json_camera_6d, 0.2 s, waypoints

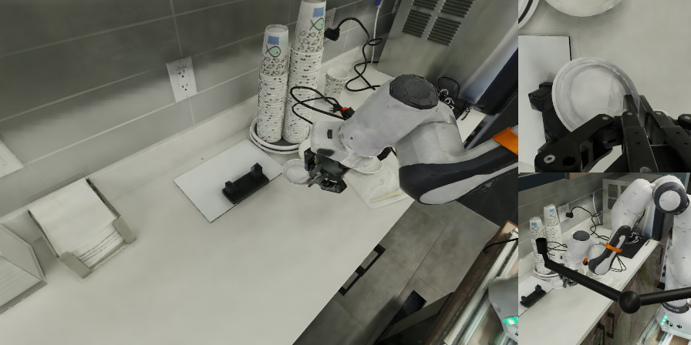R 136 23 674, -28 42 87, 61 77 -18, 8. Camera 620, 3 -67 -75
{"arm": {"position": [0.136, 0.023, 0.674], "rotation": [0.745, -0.477, 0.465, 0.607, 0.774, -0.178], "gripper": 0.008}}

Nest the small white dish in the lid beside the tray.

{"arm": {"position": [0.169, 0.008, 0.681], "rotation": [0.746, -0.483, 0.459, 0.617, 0.761, -0.202], "gripper": 0.000}}
